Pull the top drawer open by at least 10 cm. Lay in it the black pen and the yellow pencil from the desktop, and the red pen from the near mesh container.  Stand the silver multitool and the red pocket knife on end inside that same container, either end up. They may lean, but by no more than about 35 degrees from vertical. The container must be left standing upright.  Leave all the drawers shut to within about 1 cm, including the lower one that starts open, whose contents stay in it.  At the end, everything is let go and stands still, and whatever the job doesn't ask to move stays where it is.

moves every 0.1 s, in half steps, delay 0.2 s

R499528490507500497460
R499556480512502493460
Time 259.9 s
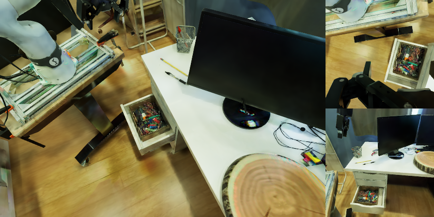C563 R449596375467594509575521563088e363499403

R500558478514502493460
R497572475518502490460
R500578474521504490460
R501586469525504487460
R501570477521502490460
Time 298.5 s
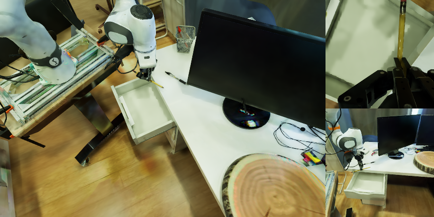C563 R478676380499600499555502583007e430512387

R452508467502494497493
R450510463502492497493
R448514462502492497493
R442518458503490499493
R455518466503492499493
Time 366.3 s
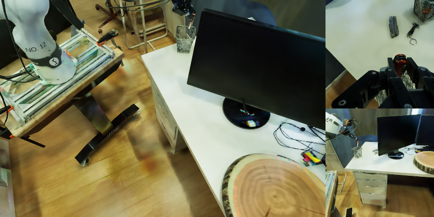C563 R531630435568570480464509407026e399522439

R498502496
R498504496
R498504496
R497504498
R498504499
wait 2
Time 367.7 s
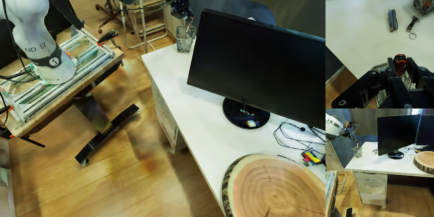C563 R529636434566572480464507407026e401524439

R528572504501502491490
R530560505501502491490
R529550507501502491490
R527542506503502492490
R525532506503502492490
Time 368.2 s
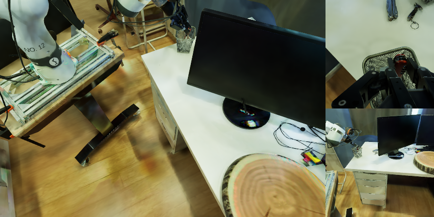C563 R528650434566573480464506407026e404535446

R523528505503502492490
R521528504503502492490
R519528503504502493490
R519530503504502493490
R519530503504502493490
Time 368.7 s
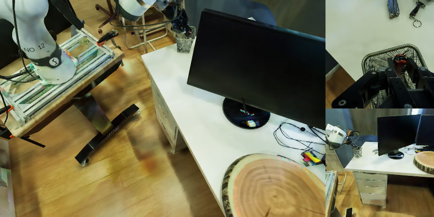C563 R529654434566572479465506407026e405540449

R518526502504502493490
R517520504504502493490
R517516504503502495490
R517512504503502495490
R517510504503502495490
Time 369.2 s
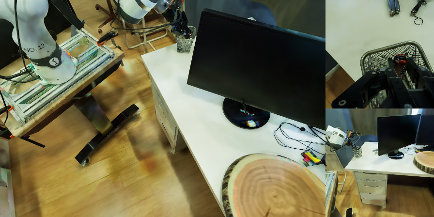C563 R530657434567572479465506407026e406543450

R516510501503502495490
R513510501503502495514
R510510499502502497507
R504506500501500498507
hold
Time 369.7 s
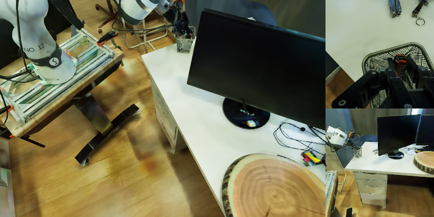C563 R531658434568571480464508407029e406545451

hold
hold
hold
hold
hold
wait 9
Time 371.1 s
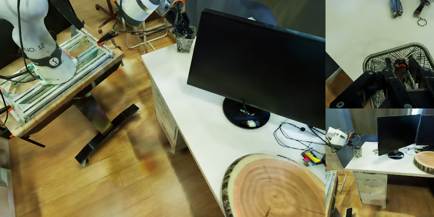C563 R532658435568570480464509407032e407547451

R498502496
R498502496
R497502498
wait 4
R491474504
R482446505
R478412505
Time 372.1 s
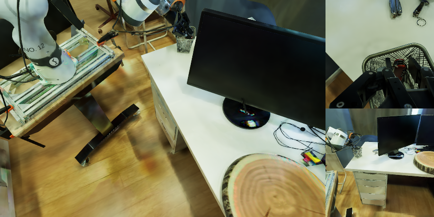C563 R532658434568571480464509407032e406545451

R473388504
R487382482501500506516
R501384461502498511516
R529430447505498515514
R552472445508498517505
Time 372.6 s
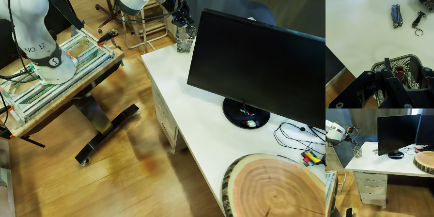C563 R531643435569570482466509406039e404534445

R570508450508496517500
R567514469507496512500
R575522479505496508500
R577532483502496508500
R581544481501496510500
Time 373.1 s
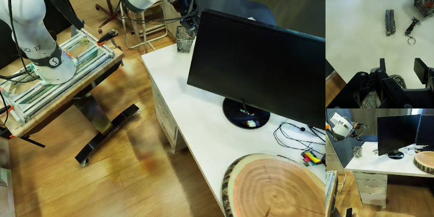C563 R539639424562577487467511406049e417521427

R570540480500498507500
R574542474500498507500
R576550470501498510500
R579562470501496513500
R566558471501498510500
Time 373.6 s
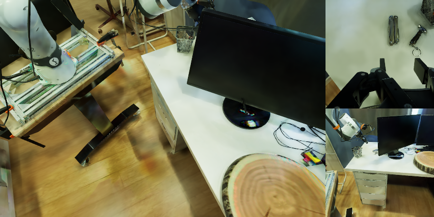C563 R552643421559580492470512405049e431522414

R566570471501500510500
R560584477500500512500
R556596483501500513500
R552598486501502513500
R541594488502504511500
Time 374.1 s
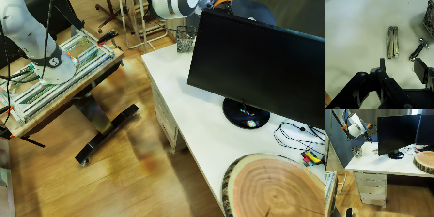C563 R563645415556583495473512404049e442526400

R528594494502504508500
R516592501502504508500
R508592503502506508500
R505588503502506508500
R504586500502506508500
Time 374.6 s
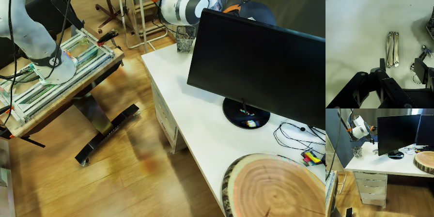C563 R570651413554584496474512404049e448532394

R503584499500506507500
R501584498500506507500
R498580499500506507500
R498574499500506507500
R497570498501506506500
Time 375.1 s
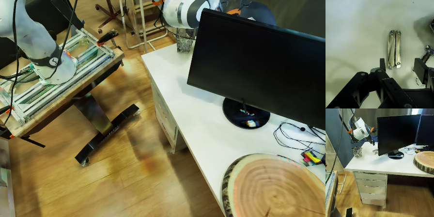C563 R571654413554584497475512404049e450536394

R495566497501506506500
R495564497501506506500
R495564497501506506500
R495560497501506506500
R494550498501504506500
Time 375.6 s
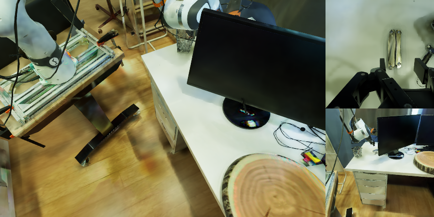C563 R572657413553585496474512404049e451537395

R496532500
R499512502
hold
R499492502
R496492500
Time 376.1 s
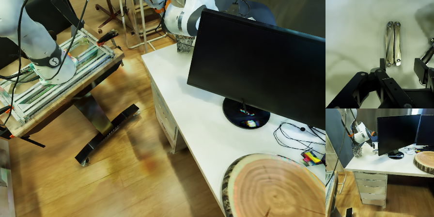C563 R571664413551586496472512405049e453542395

R493496500
R493496500
R493496500
R493496500
R492496497
R492496497
R492498497
R492498497
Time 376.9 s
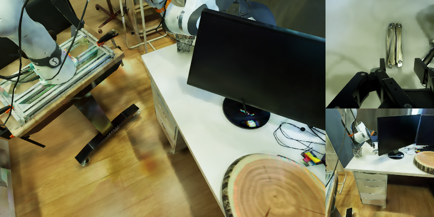C563 R572664413551586496472512405049e453542395

R492500497
R494500498
hold
hold
hold
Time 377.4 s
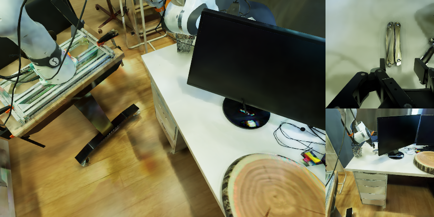C563 R571664413551586496472512405049e453542395

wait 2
R508524503
R514546504
R520562506498498499500
R526574507
R534570510
R537564509500496496500
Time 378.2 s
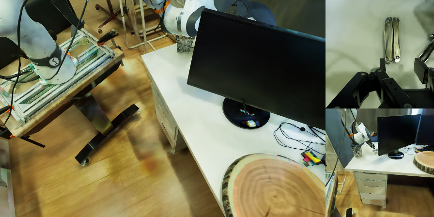C563 R570667413549587496471511405049e453543395

R540558509502496494500
R539554506502496494500
R536542507502496494500
R532530509502496494500
R528520511502496494500
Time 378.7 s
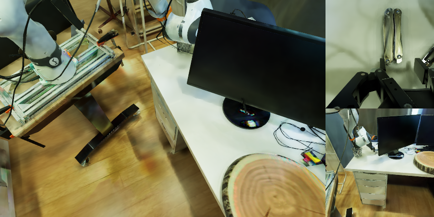C563 R571676413548587495471510405049e456550396

R527514510502496494500
R524512511502496494500
R522512510502496494500
R519512507502496494460
R516510505500498496460
